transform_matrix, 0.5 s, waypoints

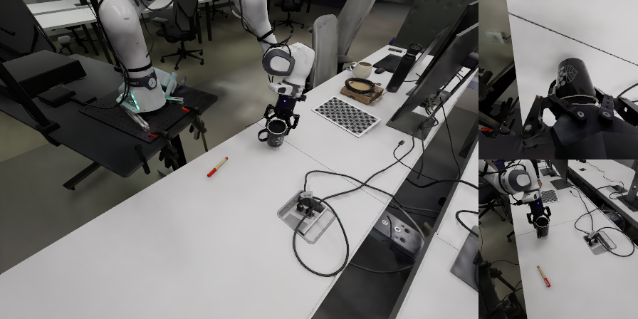R 546 168 97, -7 -35 -93, 100 -2 -6, 83. Camera 741 -531 681, -32 60 -73, 88 48 0
matrix: -0.007 0.998 -0.067 0.546 0.936 -0.017 -0.351 0.168 -0.352 -0.065 -0.934 0.097; gripper: 0.083

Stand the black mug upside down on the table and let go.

matrix: -0.013 1.000 0.001 0.549 0.848 0.011 -0.529 0.170 -0.529 -0.006 -0.848 0.081; gripper: 0.043
